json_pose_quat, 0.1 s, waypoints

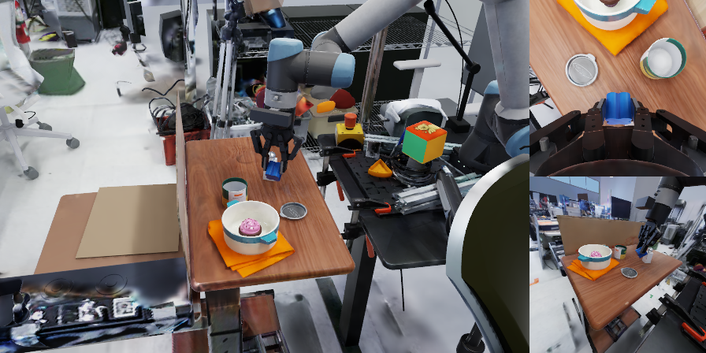R 613 46 88, 8 15 -99, 89 -46 1, 34. Camera 758 949 675, -11 -82 -56, -99 12 2
{"arm": {"position": [0.613, 0.046, 0.088], "rotation": [0.042, -0.850, -0.520, -0.074], "gripper": 0.034}}

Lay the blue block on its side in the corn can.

{"arm": {"position": [0.654, 0.036, 0.105], "rotation": [0.123, -0.854, -0.443, -0.243], "gripper": 0.000}}
